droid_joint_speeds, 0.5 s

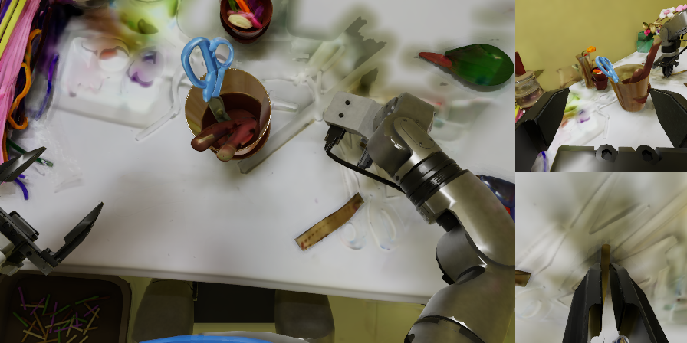R joints -56 -46 57 17 3 59 57, 273 -224 12, -3 -6 -100, 87 -49 0, 7. L joints 42 64 17 -23 -49 -33 -32, 202 174 201, 71 -71 -4, -70 -69 -19, 80. Camera 147 -2 704, 13 -6 -99, -1 -100 6

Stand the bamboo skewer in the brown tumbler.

[0.06, -0.11, -0.10, -0.13, 0.05, -0.04, -0.01, 0.96, 0.00, 0.00, 0.00, 0.00, 0.00, 0.00, 0.00, 0.03]
